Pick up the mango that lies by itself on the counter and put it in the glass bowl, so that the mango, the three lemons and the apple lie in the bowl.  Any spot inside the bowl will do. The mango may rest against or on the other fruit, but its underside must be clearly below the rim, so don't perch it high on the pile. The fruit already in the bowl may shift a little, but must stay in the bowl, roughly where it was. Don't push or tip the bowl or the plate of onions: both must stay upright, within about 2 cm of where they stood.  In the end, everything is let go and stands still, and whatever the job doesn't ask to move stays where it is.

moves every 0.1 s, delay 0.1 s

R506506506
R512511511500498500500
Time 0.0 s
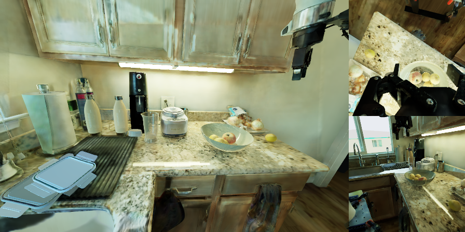C518 R625497361519598499421515441088e668423256

R525525525500494501500
R538536536501491501500
R549546545501486501500
R554552548501482501500
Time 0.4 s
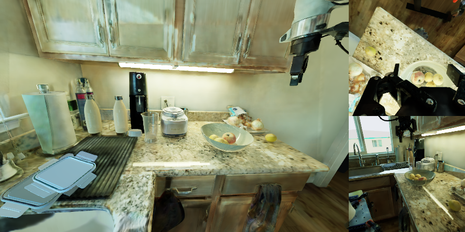C518 R631504368517599501423513437088e668422259

R554554549502478502500
R552554549502476502500
R551554548502474502500
R550554548502472502500
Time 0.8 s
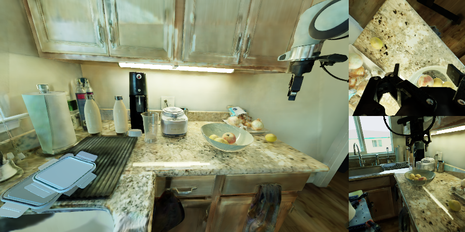C518 R647520383512599505437512423088e668422267

R549555548502472502500
R547557548502472503500
R544559548502473504500
R543560549502474504500
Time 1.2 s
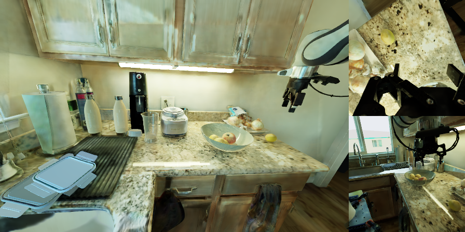C518 R662537396507599511460513409088e666423281

R542562550502477503500
R542563552502479502500
R537565550501483501500
R533566548501487500500
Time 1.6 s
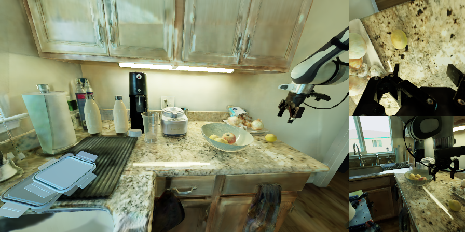C518 R675555408500599513481513403088e663429299

R523560541501492500500
R515554534501495500500
R507541526501497501500
R502529520
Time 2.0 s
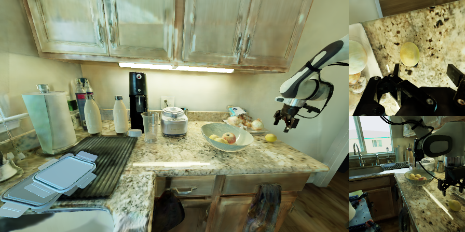C518 R683573417501599513488513402088e661439316

R500515515
R499505511
R499500508
R499498506
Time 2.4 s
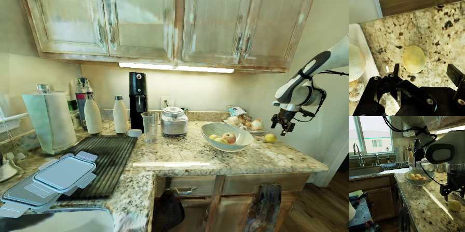C518 R683579420500599513489513401088e662443322

R500499504
hold
hold
hold
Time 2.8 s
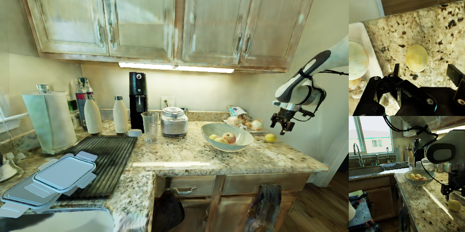C518 R683579421499599514490514401088e662444322

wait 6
R500505502
R499510504
R499522507500499500500
R499531510
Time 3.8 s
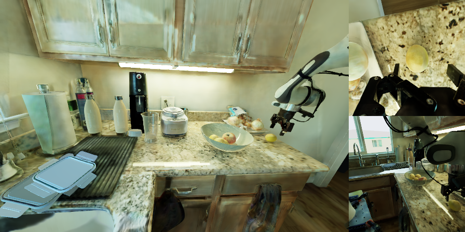C518 R683580421499599514490514401088e662445323

R500536510500498499500
R501536511
R500531510
R500525509
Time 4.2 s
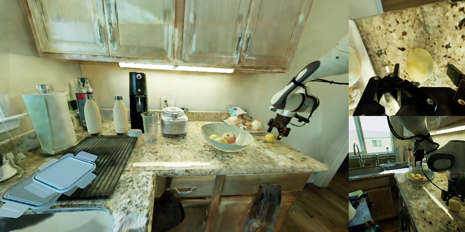C518 R682590423499599514491514401088e662450328

R500516507
R501510506
R500505505
R500503504
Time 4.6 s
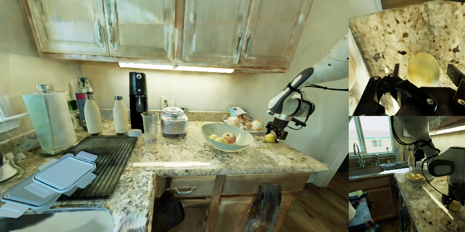C518 R683596424500599514491514401088e663454332

R500501503500500501460
R500501502500500501460
R500500501500500501460
R500500501500499500460
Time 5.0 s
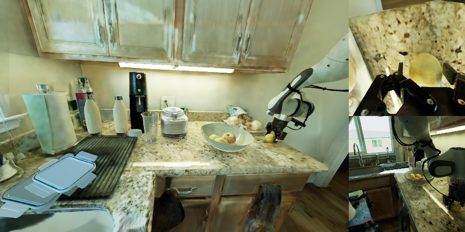C518 R683596425499599514491514401071e663455332

R499500500500499500460
R499500500500499500460
R499500500500500500460
R500500500500500500460
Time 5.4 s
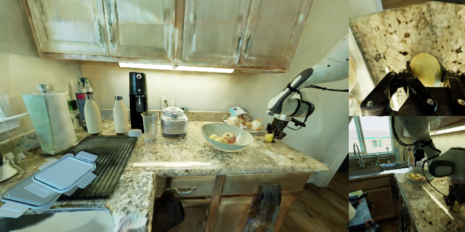C518 R683596425499599514492514401050e663455332

R500500500500500500460
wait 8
R495493497
R490485493
R477468485499502500490
R465452476499503500490
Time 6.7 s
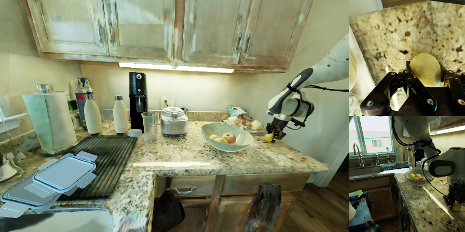C518 R681596425499599514492514401050e662454331

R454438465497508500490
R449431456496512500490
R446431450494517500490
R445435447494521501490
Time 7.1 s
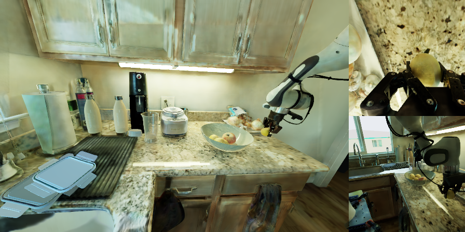C518 R668582422499599515486514402050e657445323

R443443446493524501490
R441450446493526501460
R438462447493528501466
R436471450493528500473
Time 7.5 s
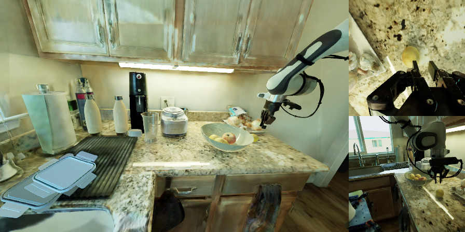C518 R648566412499599510465509407022e653435309

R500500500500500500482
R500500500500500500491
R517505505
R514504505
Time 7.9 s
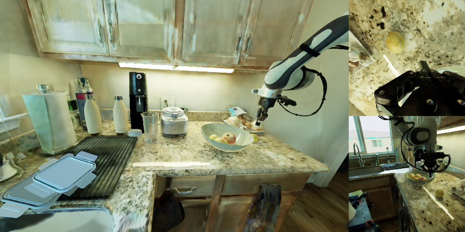C518 R637561407499600508456507411000e651432303

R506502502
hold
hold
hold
